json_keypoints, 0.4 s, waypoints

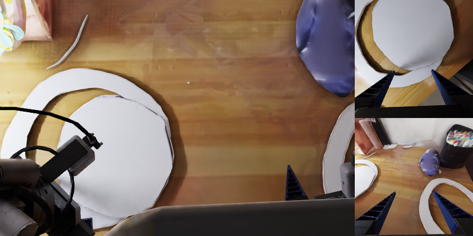R 245 -218 107, 81 13 -57, 17 -99 1, 103. L 225 182 26, 18 -19 -97, -73 -68 0, 103. Camera 135 8 876, 24 -1 -97, -6 -100 0
{"right": {"points": [148.2, -233.6, 175.5, 235.1, -157.2, 106.1, 255.7, -278.9, 107.7]}, "left": {"points": [203.8, 205.7, 141.5, 179.4, 140.5, 25.9, 270.1, 224.2, 25.5]}}

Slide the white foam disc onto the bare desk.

{"left": {"points": [202.7, 204.7, 136.8, 178.6, 139.4, 21.2, 269.0, 223.3, 20.8]}}
